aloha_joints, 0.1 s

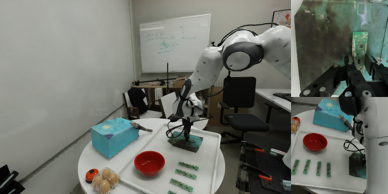R joints 21 50 -32 -118 56 152 125, 522 -155 22, 0 -1 -100, 5 -100 1, 25. Camera 302 740 590, 50 -82 -27, -86 -51 -5
[0.364, 0.876, -0.556, -2.053, 0.977, 2.649, 2.180, 0.29]

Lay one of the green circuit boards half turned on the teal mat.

[0.355, 0.873, -0.550, -2.046, 0.987, 2.642, 2.190, 0.01]
